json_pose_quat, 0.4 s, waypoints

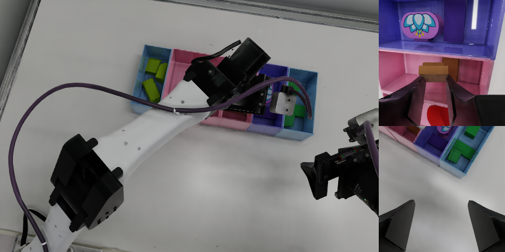R 308 -225 191, 65 40 -65, 52 -86 -1, 79. L 454 -65 77, 26 -50 -83, -96 -1 -29, 31. Camera 187 21 746, 25 4 -97, 17 -99 0
{"right": {"position": [0.308, -0.225, 0.191], "rotation": [0.115, -0.876, -0.242, -0.401], "gripper": 0.079}, "left": {"position": [0.454, -0.065, 0.077], "rotation": [0.080, 0.650, -0.701, 0.283], "gripper": 0.031}}

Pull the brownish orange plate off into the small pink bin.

{"left": {"position": [0.447, -0.064, 0.063], "rotation": [0.072, 0.645, -0.711, 0.270], "gripper": 0.046}}
